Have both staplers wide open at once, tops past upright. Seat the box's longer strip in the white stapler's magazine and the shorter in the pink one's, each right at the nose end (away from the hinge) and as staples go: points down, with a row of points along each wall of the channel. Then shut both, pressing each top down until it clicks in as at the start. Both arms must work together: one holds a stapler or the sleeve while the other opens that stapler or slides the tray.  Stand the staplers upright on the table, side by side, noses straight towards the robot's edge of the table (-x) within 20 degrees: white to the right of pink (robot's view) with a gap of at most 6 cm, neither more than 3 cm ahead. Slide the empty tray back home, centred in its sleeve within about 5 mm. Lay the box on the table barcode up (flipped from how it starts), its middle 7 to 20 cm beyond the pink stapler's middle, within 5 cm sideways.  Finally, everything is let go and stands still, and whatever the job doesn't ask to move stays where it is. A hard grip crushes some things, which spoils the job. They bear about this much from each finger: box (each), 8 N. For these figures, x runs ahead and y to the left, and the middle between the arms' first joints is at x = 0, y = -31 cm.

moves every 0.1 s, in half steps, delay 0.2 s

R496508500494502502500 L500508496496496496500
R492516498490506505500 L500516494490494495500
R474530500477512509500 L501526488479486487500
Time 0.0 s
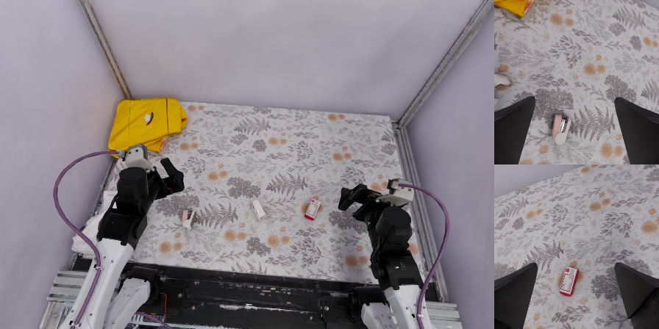C558 R584689346506528596594530485091 L445691357506546589594468511092

R456536501467518516500 L501536486469478482500
R440536504461524518500 L503538486463470478500
R440530506459532520500 L507528486463468476500
R442532505461536520500 L509518487467466476495
R444534503461540518500 L507518488467466476495
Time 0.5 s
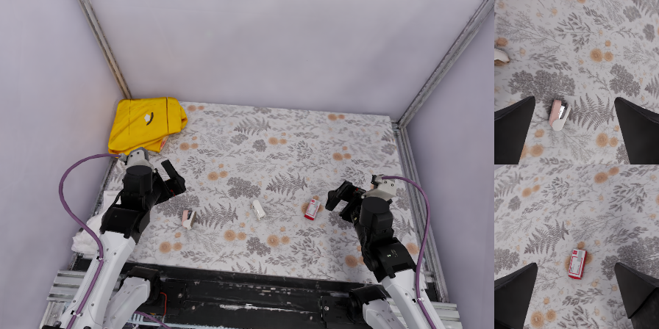C558 R575697346505546589592532478091 L445699355502560580590464525092

R464524500473534514500 L503512490475472481500
R460524498475532514500 L505514490475472483500
R456520501477532513500 L505516488475472483500
R452518505479528511500 L508512492479476485500
R442528505475526512500 L508516492477476483500
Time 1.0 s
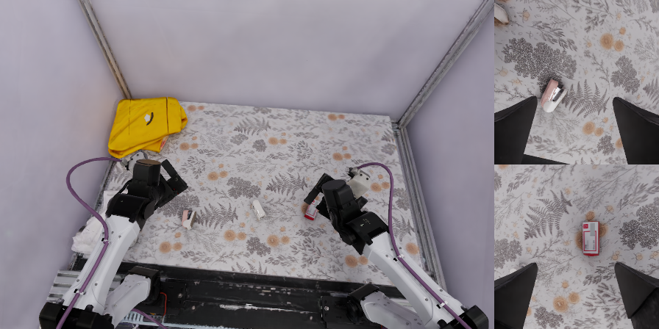C558 R563706347512567573585531457091 L447705352499576566580461546087

R442532501473526512500 L509518489475476483500
R446524501475524512500 L510514491477478483500
R436528500473524512500 L512518491475476481500
R432534496471524514500 L513522489475476479500
R434532494471520514500 L513518489477478481500
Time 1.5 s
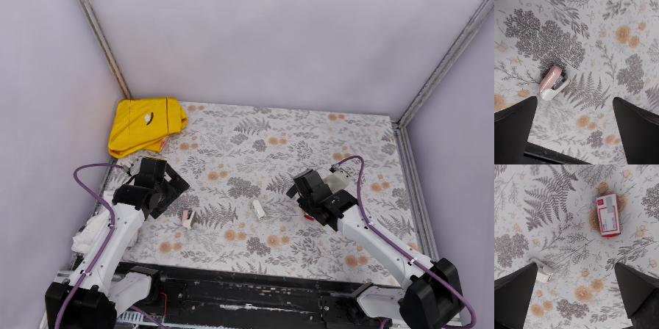C558 R551713349515580559577528442091 L448712350497585552570464562087

R429538492469520514500 L511522489475476479500
R429538490465522516500 L511524487473474480500
R433528492469518514500 L511520489475476481500
R429532490465520514500 L513524487471474480500
R431536484459520514500 L515526487469472478500
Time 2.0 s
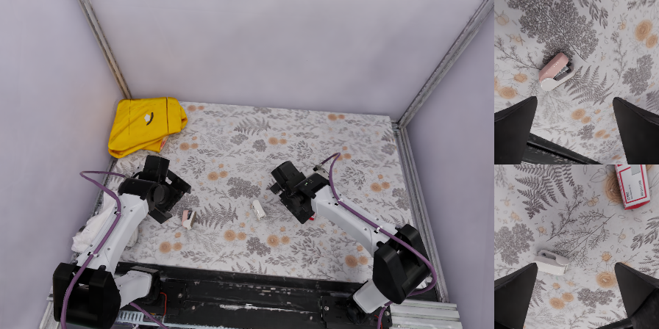C558 R537720351513590542567523430091 L450719347501593537557469576087

R447524483467518512500 L511516489475478481500
R451526481463518512500 L511516489471476482500
R457522477463518512500 L513512489473476482500
R459514482467516510500 L512510491475478483500
R465518486469514510500 L511510489475480483500
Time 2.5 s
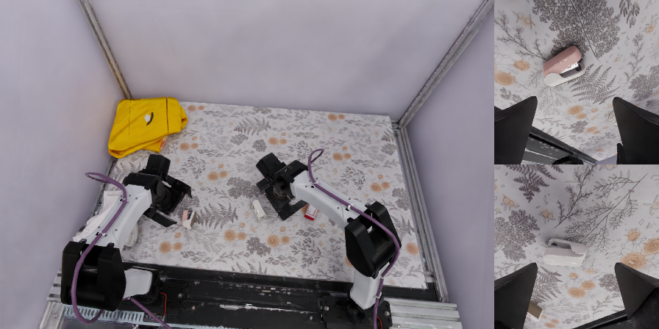C558 R526727352507597523557515420091 L451725345506598521544478587087

R475516483468514506500 L509504489477482483500
R479512485470512506500 L510502491477482485500
R481510489472512506500 L508500494479484487500
R489510489476512503500 L508496494481486489500
R501504488480510499500 L508498494481486487500
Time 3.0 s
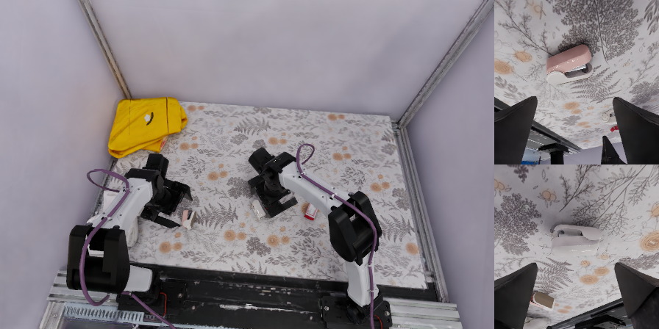C558 R517731353500600509551508415091 L452729343512599509533487594087

R505500488486508497500 L506502492477484487500
R509496487490504497500 L506506492475482485500
R511496487492504496500 L506504492475482485500
R511496489492504496500 L506498494481488489500
R511496489492504496500 L506490494488492493500
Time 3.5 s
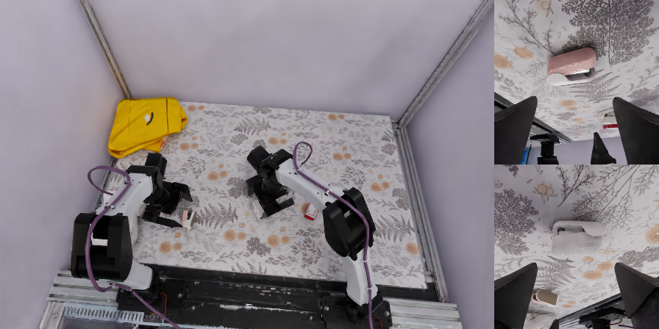C558 R515732353498600503549503413091 L453732343518598501525495597087

R512496491494502496500 L506486496492494494500
R508498496 L506486496494496496500
R504500498 L504486496494496496500
L504488496494496496500
L502490496494496496500
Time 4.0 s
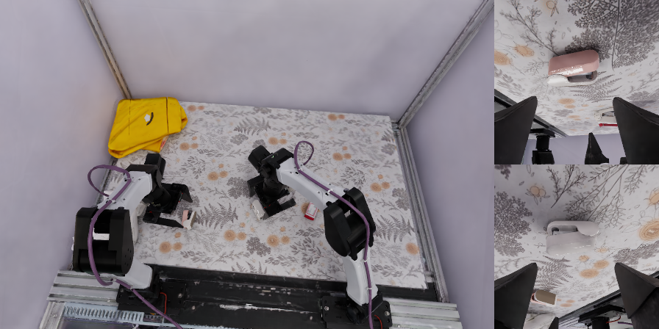C558 R516731351499600500548500412091 L453732343521598498521498598087

L502494494494498498500
L500498494
L500500496
hold
hold
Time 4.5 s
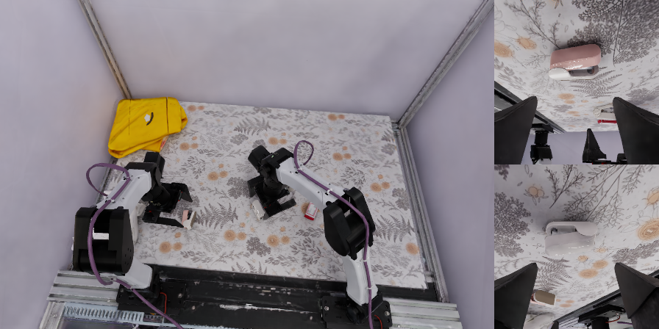C558 R516731351500600499548499412091 L453731342522597495520500598087

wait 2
R500512508502504500500 L504514506502496500500
R501526516502508500500 L509526510502494500500
R503546518502510500500 L511546509502492500500
R505564520502512500500 L510564505502492500500
R509574510502508500500 L510576495
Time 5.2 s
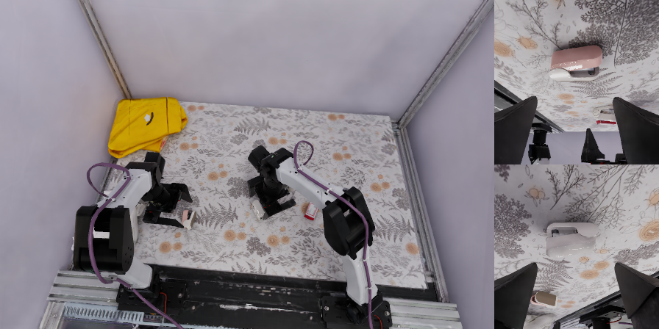C558 R516732352499600499546500411091 L453732343522597495518501598087

R508574502 L510574491
R504556500 L508554498
R498532502 L506534502506500500500
R496516506 L504518504506500500500
R500508502 L504514500
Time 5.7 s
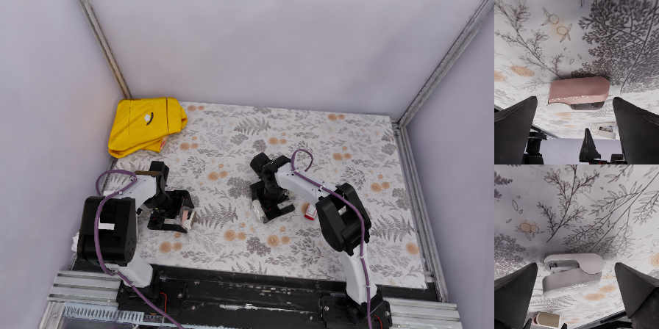C558 R518743353500600499543499410091 L454742342522597494514503599087

R502508498 L506512494
R504510496 L505512490
R504510496 L505512490
R504508496500502498463 L503510490500502500471
R502504498500502500463 L502506496502502500471
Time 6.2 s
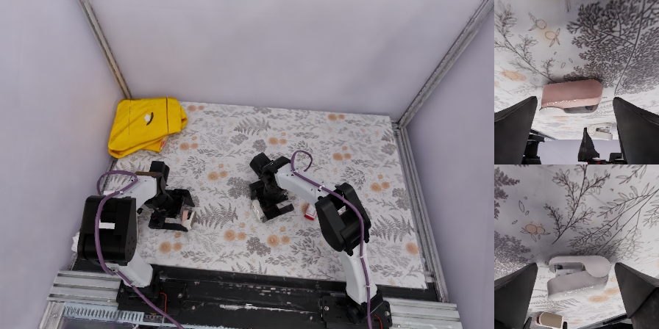C558 R517745354499600500543501410091 L454744342522597496514501599087

R502500500500500500472 L500502500502502500478
R502500500500500500490 L500500500502500500494
R502500498500500498490 L500500498500500500494
R502500498500500498490 L500500498500500500494
R504492496 L498492496500500500504
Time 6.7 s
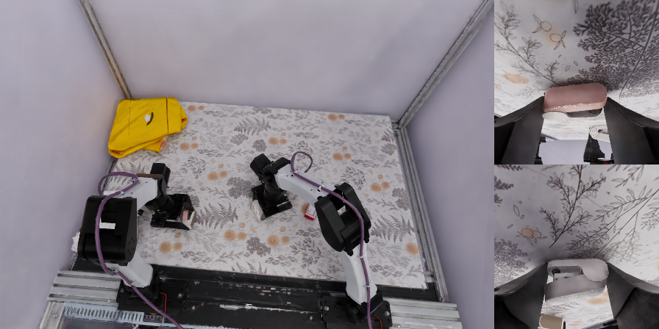C558 R517745353499600500542500409065 L455744342523597496514501599065

R504484494 L498484492
R504462496 L498462494
R502440498 L498442500
R502442498 L498444502
R498444502 L498452508
R494452506 L498468506
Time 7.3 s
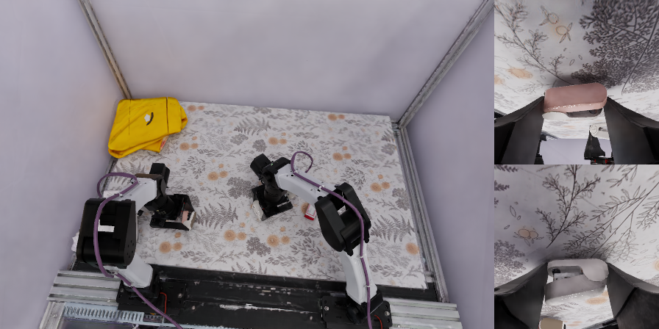C558 R518744353500600498542498409065 L455742341523597496514501599065

R496456506504500504490 L498476504
R492456508506500506490 L498478506
R493458510506500506490 L498478508
R493460510506500506490 L499478510
R492468508506500504490 L498484508
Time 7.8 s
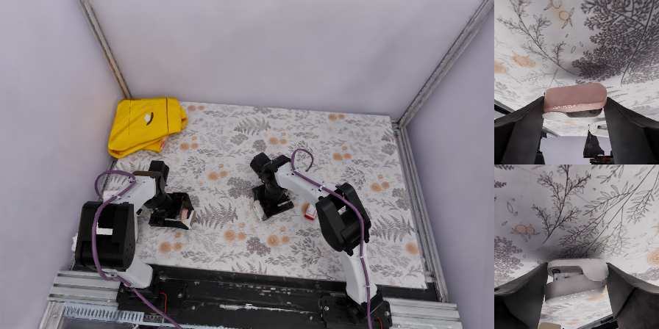C558 R518742352502600497542497409065 L455739341523597495514502599065

R496482502 L498492504
hold
R502508496
R502510498
R502510498
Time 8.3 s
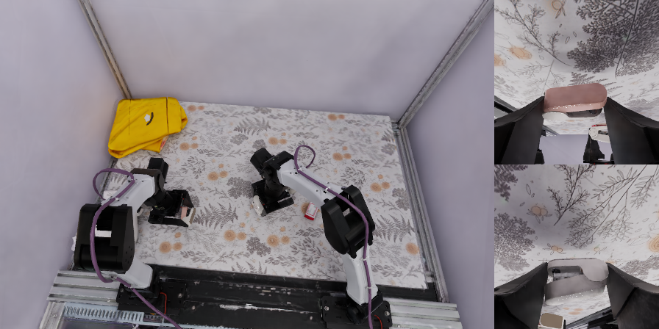C558 R517737354499600501542501409065 L455737342523597496514500599065

R502510498
R502508498
R502508498
R502508498
R502508498
R502508498
R504508496498492500490
R504506494498486500490
R508502492500470500490
R508500492500456500490
R512498491500446500490
R512494491500440500490
R514494491500438500490
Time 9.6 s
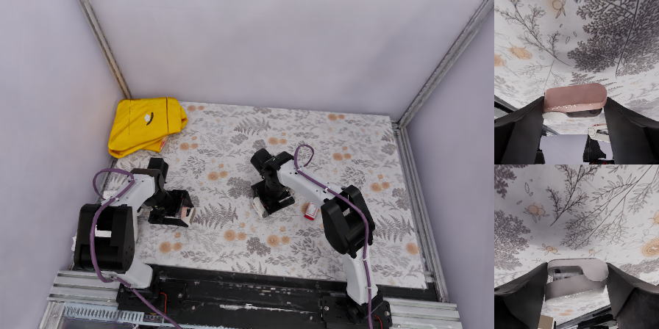C558 R518737352500600500551500414065 L455737342523597496515500599065

R514492493500436500490
R516490495500436500490
R516490495500434500490
R516490497500434500490
R516490497500434502490
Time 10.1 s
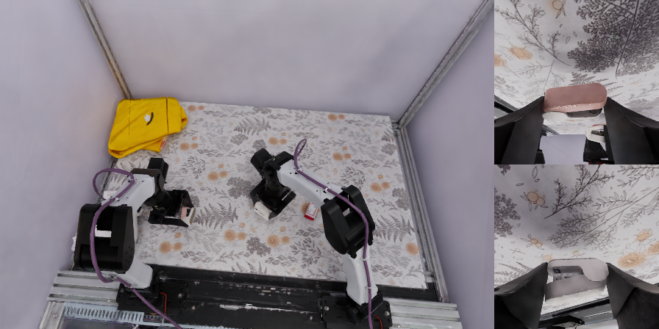C558 R520737350500600500577500436065 L455737342523597496515500599065

R516492497502434502490
R516492497502436502490
R516492495502436502490
R516492493502436502490
R516492493502434502490
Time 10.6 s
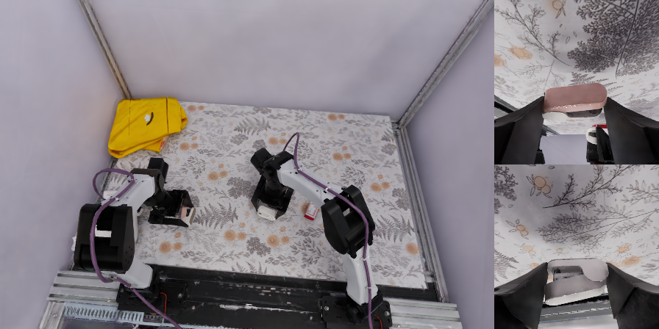C558 R523736348500600499594500466065 L455737342523597496515500599065

R515490491502434502490
R515490491502434502490
R515488491502434502490
R513486489502432504490
R509484489504432504490
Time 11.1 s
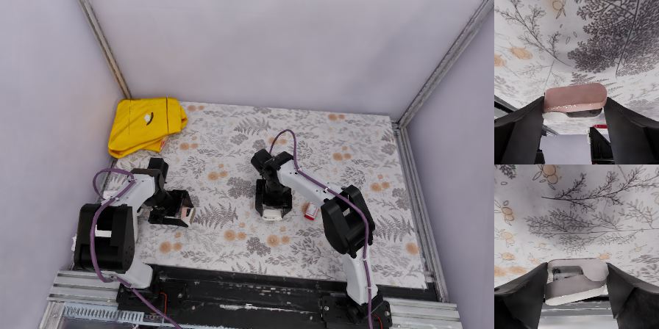C558 R527737347501600498600499499065 L455737342523597496515500599065

R507482490504432504490
R504482492506430506490
R504484492506430506490
R506486492506432506490
R506486496506432506490
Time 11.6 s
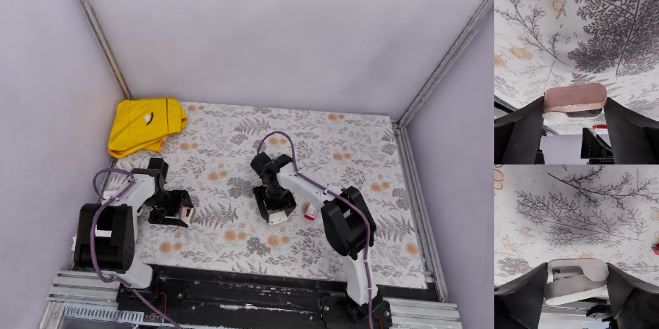C558 R530737344502600497594499533065 L455737342523597496515501599065

R504486498506432508490
R502486498506432508490
R502486498506432508490
R500486498506432508490
R500488498506430508490
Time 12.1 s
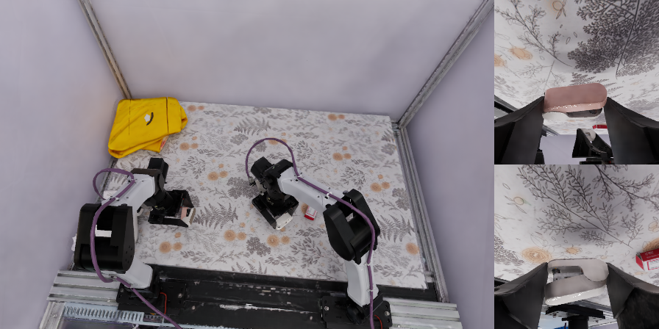C558 R534738341503600496577500563065 L455737342523597496515501599065

R500490498506430508490
R498492498506432508490
R496492500506432508490
R494494502506432508490
R492494504504432508490
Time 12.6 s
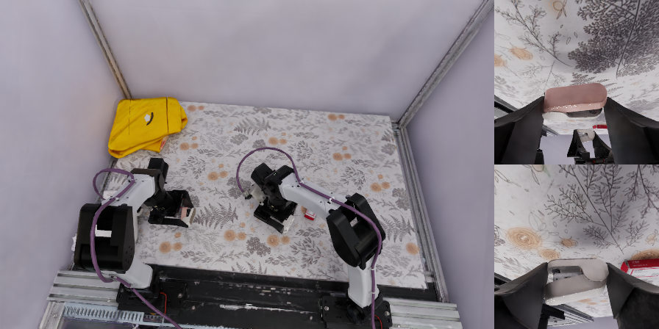C558 R536738339503600496551501586065 L455737342523597496515501599065

R492496504504432508490
R490506507504442508490
R488512505504454508490
R484516507504466508490
R482512507506474508490
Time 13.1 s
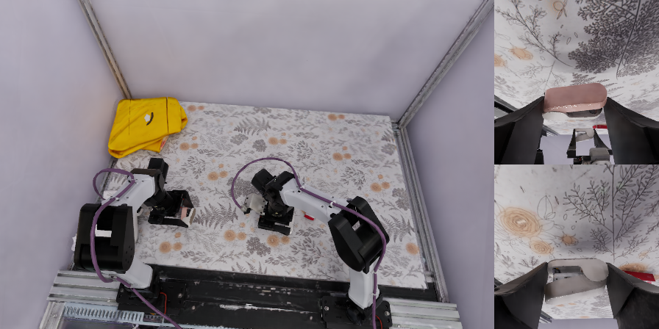C558 R538740338503600497520503598065 L455737342523597496515501599065

R482510507506482508490
R484512505504486508490
R486512503504490506490
R486514503504490506490
R486512501502492506490
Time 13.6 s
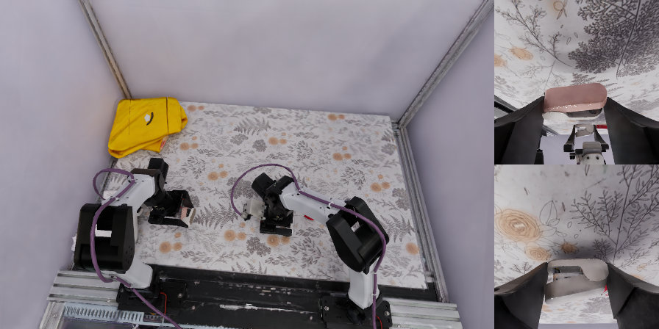C558 R538743338503600498511502599065 L455737342523597496515501599065

R486508503502492506490
R484504503502492506490
R486502503502492506490
R488502501500492504490
R488502499500492504490
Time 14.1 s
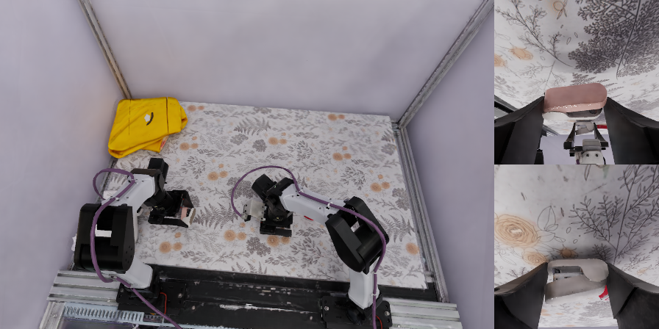C558 R538744338502600499510501599065 L455737342523597496515501599065

R488500501500494504490
R490500501500496504490
R494500500
hold
hold
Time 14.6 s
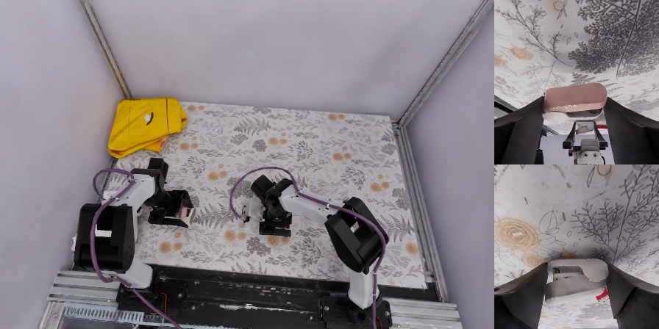C558 R537745338501600500507500600065 L455737342523597496515501599065

hold
hold
R500500498500500500523 L504498502506506500500
R500500498500500500523 L508498504510510499500
R500500500500500500519 L518494507522520499500
L527488510534528498500
